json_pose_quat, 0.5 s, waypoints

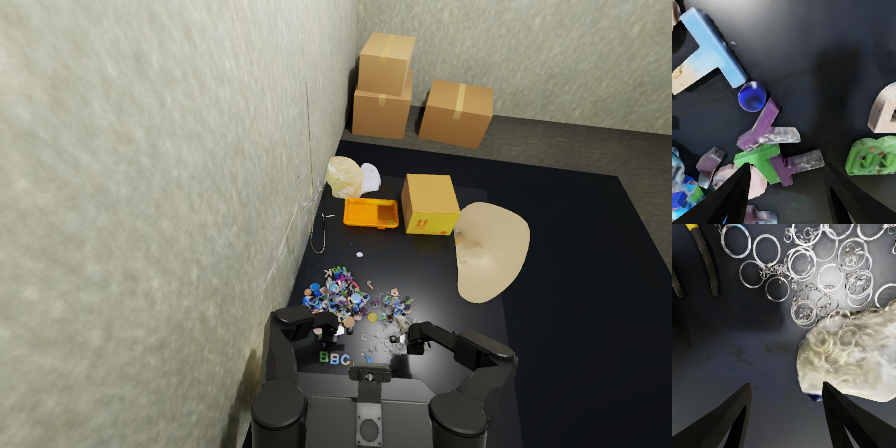R 346 -254 108, -1 -9 -100, 100 -1 -1, 53. L 389 125 40, -3 9 -100, -100 -2 3, 52. Camera -53 69 1472, 62 3 -79, 5 -100 0
{"right": {"position": [0.346, -0.254, 0.108], "rotation": [0.027, 0.708, 0.705, -0.034], "gripper": 0.053}, "left": {"position": [0.389, 0.125, 0.040], "rotation": [0.023, -0.713, 0.699, 0.042], "gripper": 0.052}}

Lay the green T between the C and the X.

{"right": {"rotation": [0.026, 0.708, 0.705, -0.033]}, "left": {"position": [0.408, 0.127, 0.038], "rotation": [0.030, -0.673, 0.738, 0.028], "gripper": 0.053}}
